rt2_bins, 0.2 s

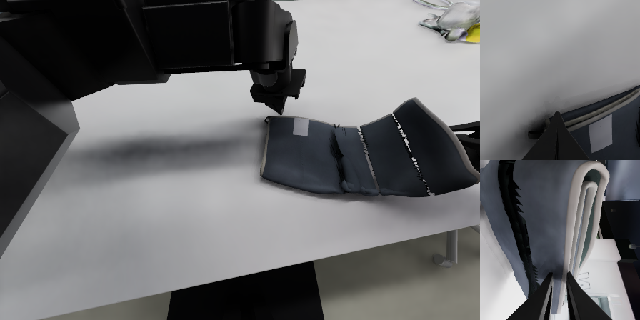R 384 -313 100, 35 94 -4, 0 4 100, 15. L 523 -79 29, 9 -35 -93, -43 -86 28, 0. Base. Camera 218 27 306, 49 0 -87, 1 -100 0

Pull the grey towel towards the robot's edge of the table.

0 127 128 128 128 128 128 255 126 127 127 128 129 127 255 128 128 128
